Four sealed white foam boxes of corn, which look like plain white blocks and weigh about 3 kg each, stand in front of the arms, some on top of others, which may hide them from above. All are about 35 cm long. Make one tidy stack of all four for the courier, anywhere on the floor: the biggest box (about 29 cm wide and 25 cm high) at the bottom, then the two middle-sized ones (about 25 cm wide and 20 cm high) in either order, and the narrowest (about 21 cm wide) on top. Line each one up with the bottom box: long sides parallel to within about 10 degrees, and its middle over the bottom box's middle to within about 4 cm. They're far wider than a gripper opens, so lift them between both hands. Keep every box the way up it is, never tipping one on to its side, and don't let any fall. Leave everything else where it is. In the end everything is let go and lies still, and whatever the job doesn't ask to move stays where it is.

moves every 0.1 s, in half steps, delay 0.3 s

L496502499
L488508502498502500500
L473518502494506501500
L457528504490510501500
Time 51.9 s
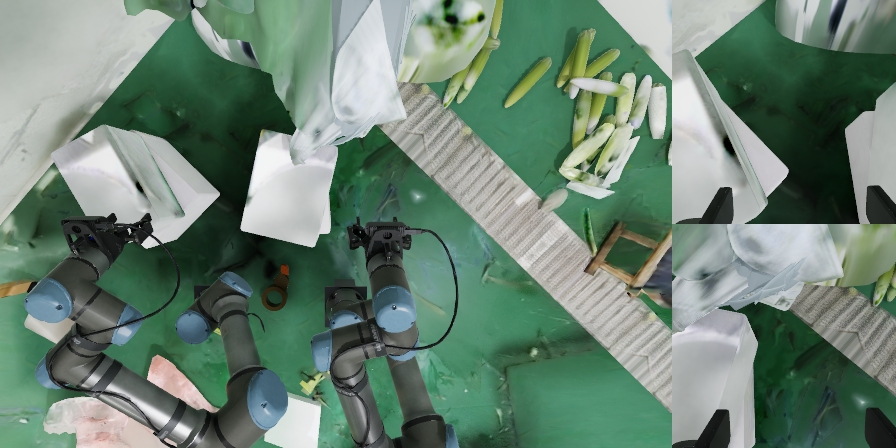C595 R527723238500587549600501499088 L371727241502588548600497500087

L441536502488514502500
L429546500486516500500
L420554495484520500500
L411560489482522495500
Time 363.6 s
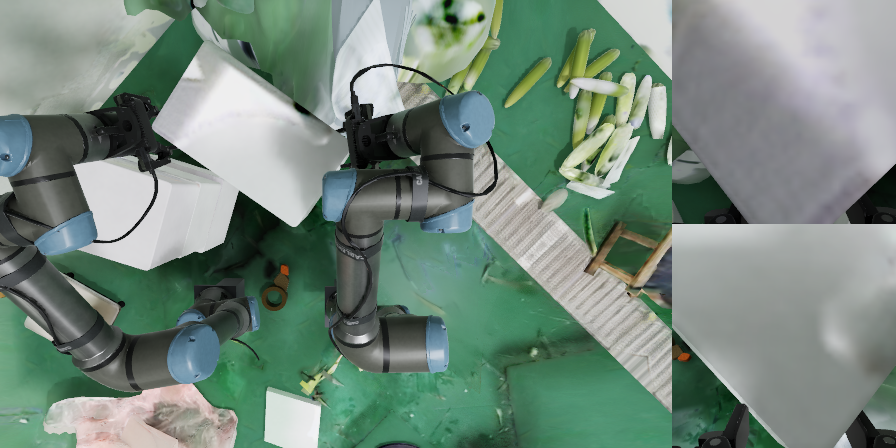C595 R503688277444583498485492599066 L417688287530593520521514403064

R463494507 L477494505500500498490
R463494507 L479494505
R463492507500498502490 L479494503
R463490505 L479494503
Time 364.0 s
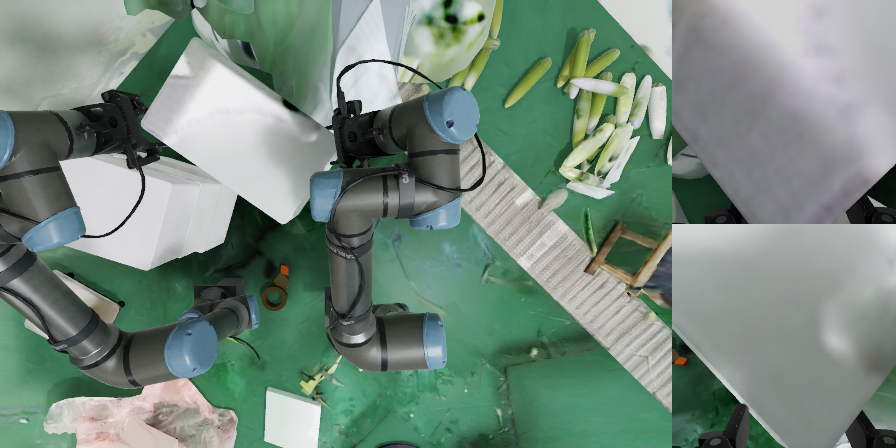C595 R498688279444583498485492599066 L411688289530593520522514403063

R463490505 L477494503
R463494505 L479494503
R463494505 L477494503502500498490
R463494505 L477494503
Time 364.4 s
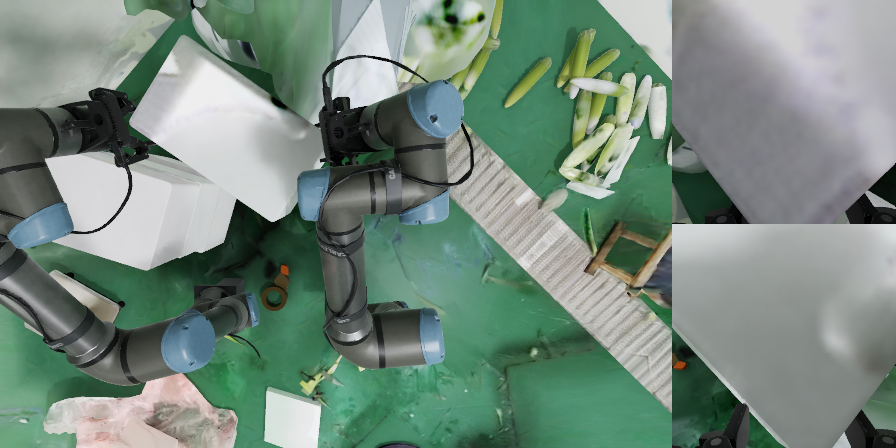C595 R493688280444583497485493599065 L406688290530593520522514403063

R461490503 L478494501
R462492501 L480494501
R462492501502498502490 L480494501
R464492501 L480494499500500498490
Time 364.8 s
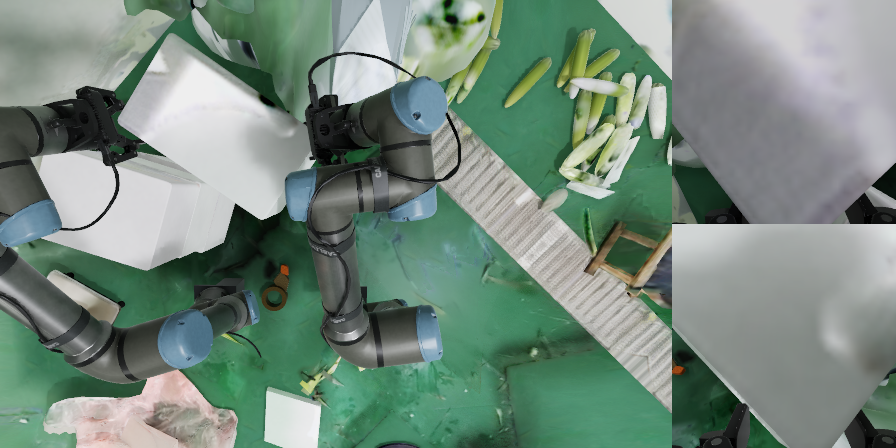C595 R487688281444583497485493599065 L400688290530593521522514404063

R464490501 L478494499
R461492503 L478494499
R461492503 L478494499
R462494501502498502490 L478494497502498498490
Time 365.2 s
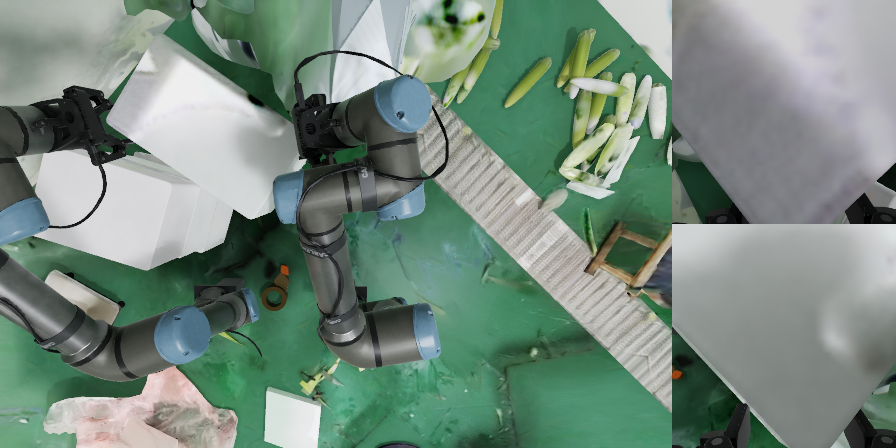C595 R482688281444583497484493598065 L394688290530593521523514404063

R464492501 L480494497
R464492499 L480494497
R474490498 L490492497
R474492498502498502490 L490494497
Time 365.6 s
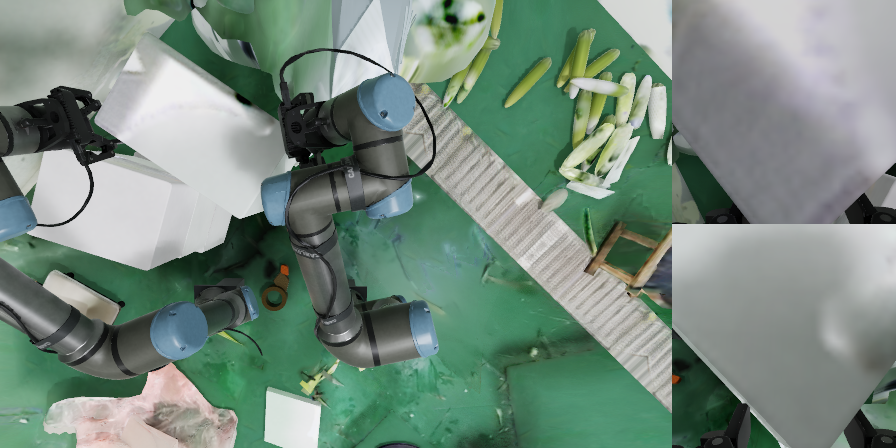C595 R476688282444583497484493598064 L389688290530593521524514404062

R474492498 L490494497
R472492498 L490494497
R476492499 L492494497
R476492499502498502490 L494494497
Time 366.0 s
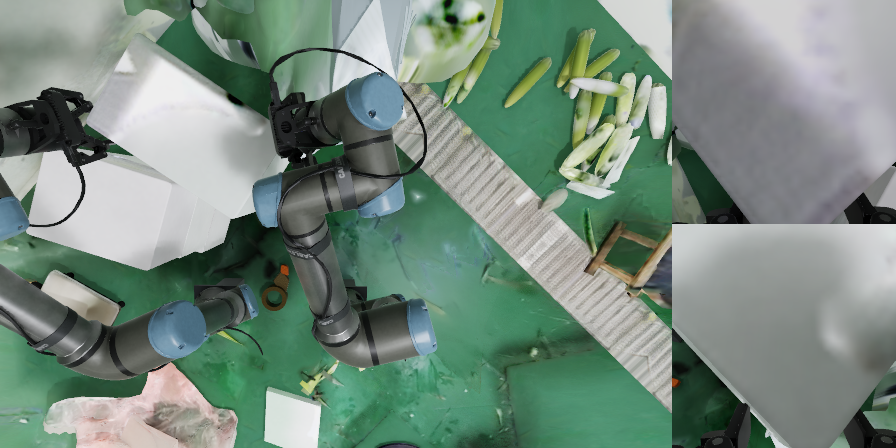C595 R472688282444582496483493598064 L385688290530593521524514404062

R474492498 L492494497500500498490
R478492497 L496494497
R480492497 L496496497
R480492497 L499496496
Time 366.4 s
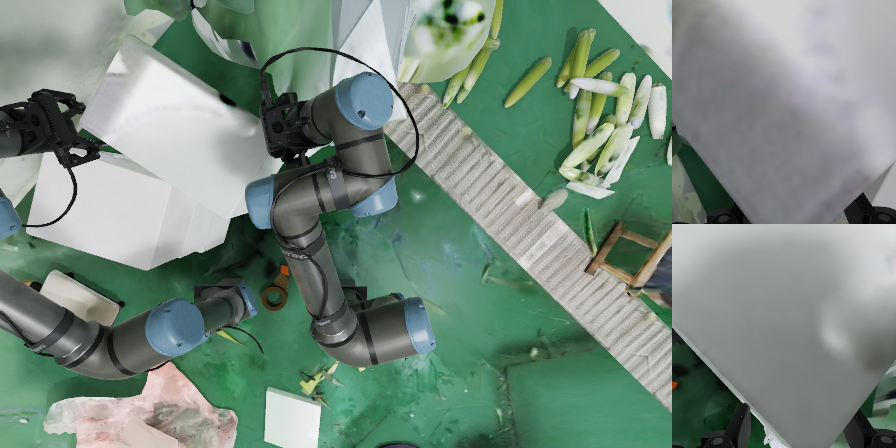C595 R469688281444582496483493598064 L382687289530593521524514404062

R480490497502498502490 L497496495
R482490497 L499494496
R482490497 L501494496
R484492498 L502494498
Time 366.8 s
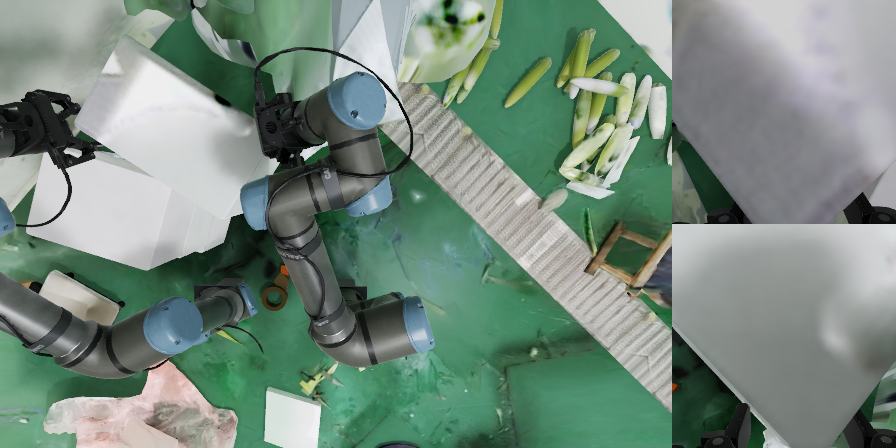C595 R467688281444582496482493598064 L379688289530593521525514404061

R484494498 L502494498
R484494498 L502494498
R484492498 L502494498502500498490
R486490498 L504494499
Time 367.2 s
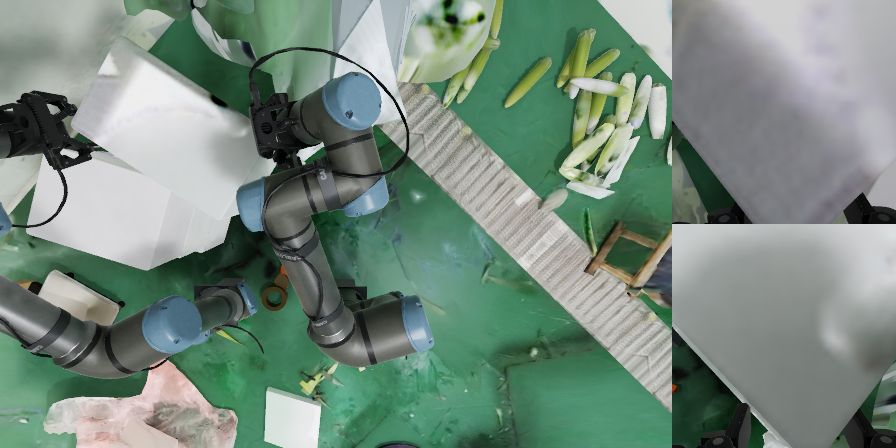C595 R466688281444583496482493598064 L378688289530593521525514404061

R486490498502498502490 L505494497
R486492498 L505492497
R486492498 L505492497
R488492498 L508494497
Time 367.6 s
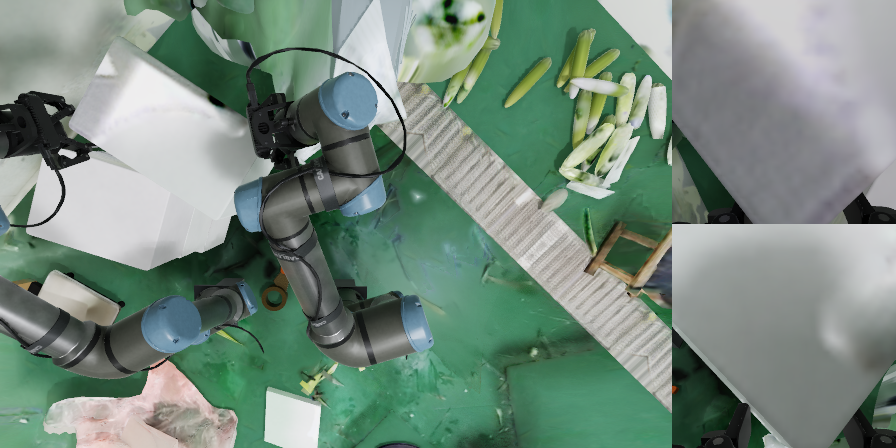C595 R464688281444583496482493598064 L377688288530593521525514404061

R488492498 L507494497
R488492498 L507494497
R486492498 L505492497
R486492498 L505492497
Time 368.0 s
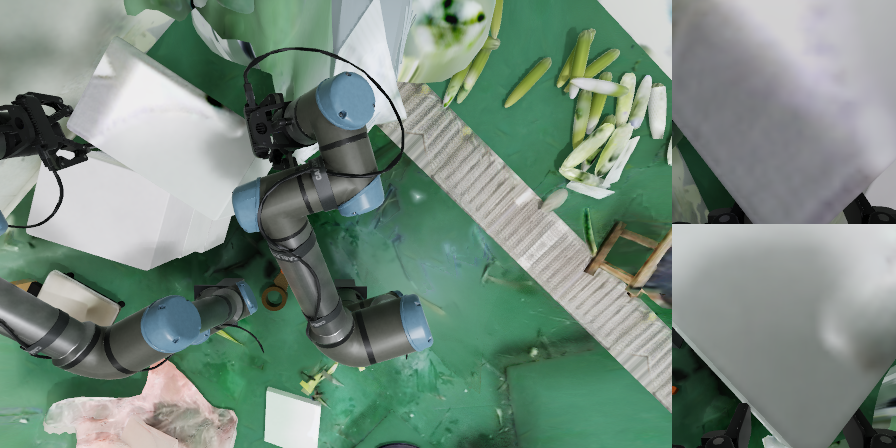C595 R464688281444583496482493598064 L376688288529593522525514404061

R488492498 L507492497
R488492498 L507492497500500498490
R488492498 L507492497
R488492498 L506494499
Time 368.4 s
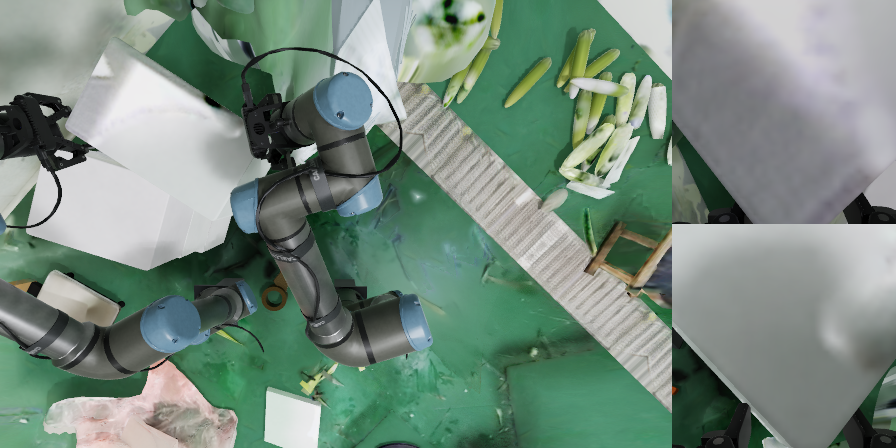C595 R463688281444583496482493598064 L375688288529593522525514404061

R490492499 L508496499
R490492499 L510496499
R490492499 L510496499
R490492499 L510496499
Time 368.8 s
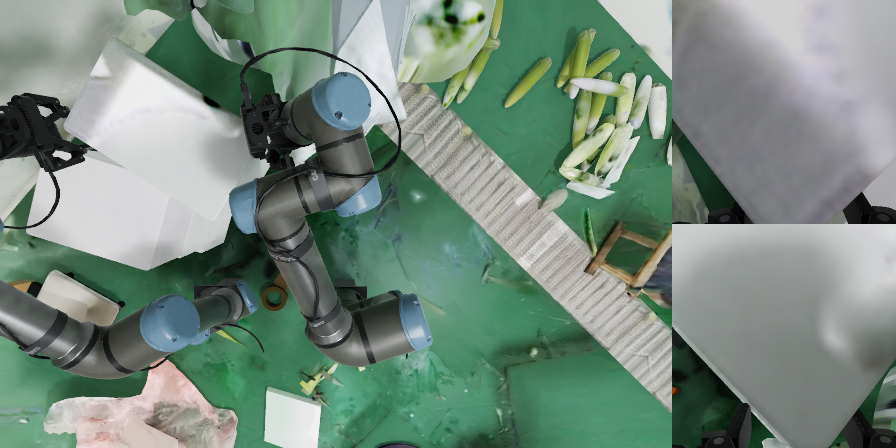C595 R462688281444583496482493598063 L374687288530593521526514404061

R490492499 L510496499
R492492499 L510496499
R492492499 L510496499
R490492499 L510496499
R490492499 L510494499
R492492499 L510494499
R492492499 L510494499
R492492499 L510496499
R490494499 L510496499
R488494498 L508496499
R486494498502496502490 L505496497
R482490495 L501496496
R479490495 L497496495
R474492496 L493494493502498498490
R470492496 L489494492
R466492495500498502490 L485494490
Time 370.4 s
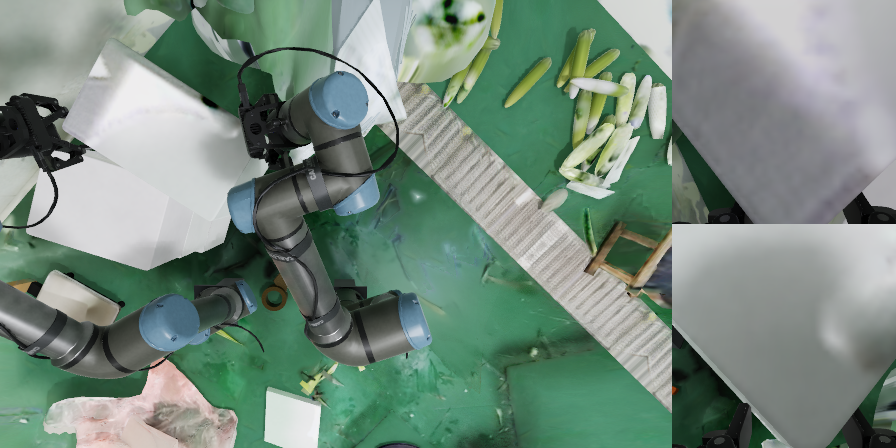C595 R461688281444583495481493598063 L373688287530593521526514404061

R465492493 L483492490
R465492493 L482492487500500498490
R465494493502496502490 L482492487
R465490493 L482492487500498498490
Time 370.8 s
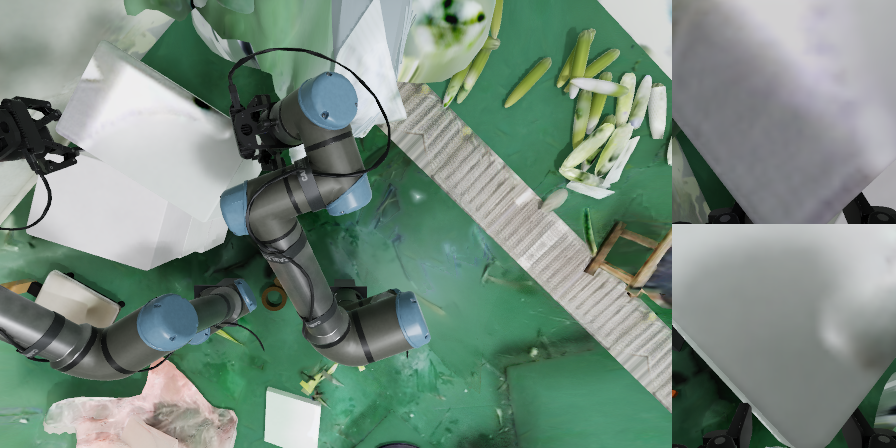C595 R457688280444583494480493598062 L369688286529593522527514405060

R463490493 L480494487
R463490493499496504490 L482494487
R465492493 L482492485502498498490
R465492491 L482492485
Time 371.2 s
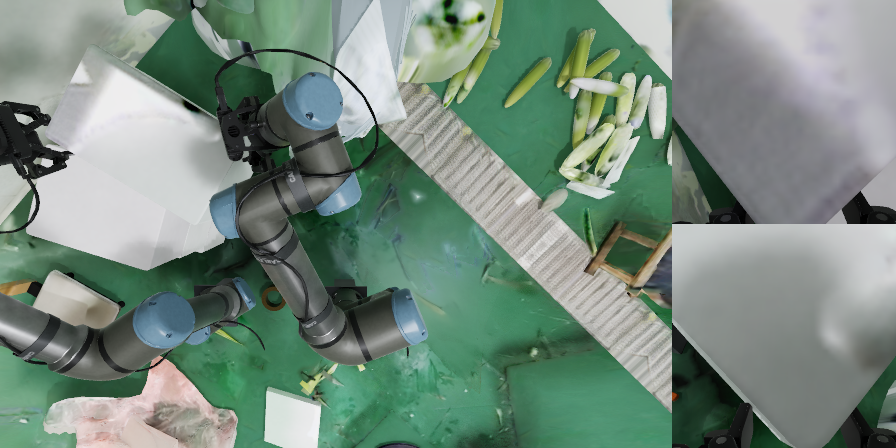C595 R452688279444583494479493597061 L363688284529593522528513405059

R465494491502496502490 L482492485
R465492491 L484492486500498498490
R467490491 L484492484
R465490491502496502490 L482492483
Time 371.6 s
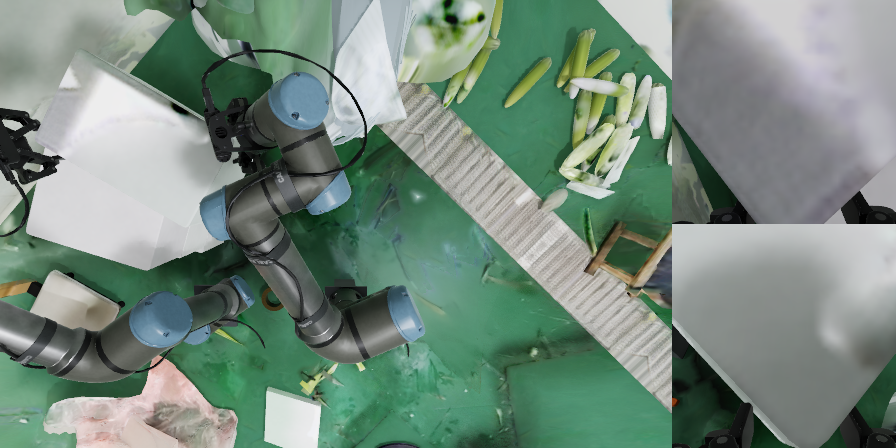C595 R447688278444582492477494597060 L358688281529593522530513405059

R465490491 L482494483502498500490
R465490491 L484492484
R465490489500496502490 L484490484
R465490489 L484492484500498498490
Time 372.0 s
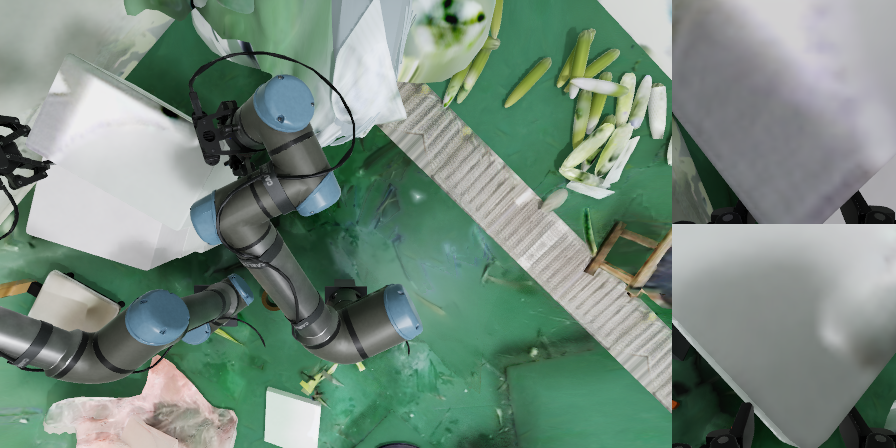C595 R442688277444583491475494597060 L353688279529593522531513406058

R465490489 L484492484
R463494489500496502490 L484494484
R463492489 L482492481500498498490
R463492489 L484492482
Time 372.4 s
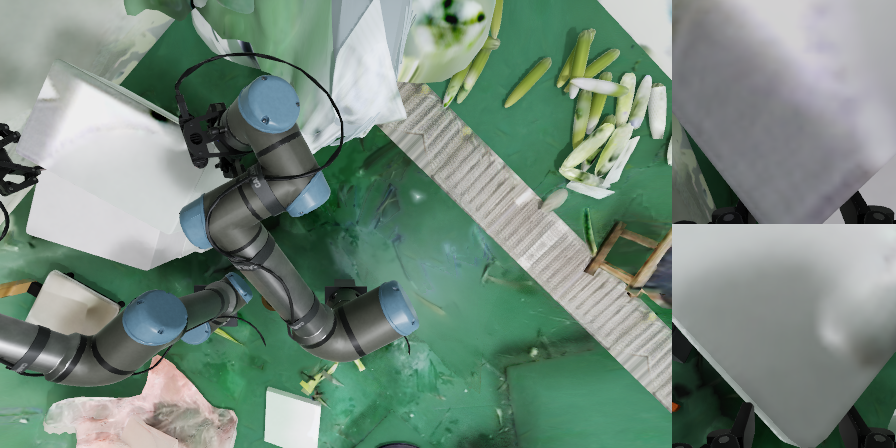C595 R437687276445583490474494596059 L348687276528593523533513406057

R465492489501496504490 L484492482
R465492489501496504490 L484494484502498500490
R465490489501494504490 L486492482
R473490490 L493492489
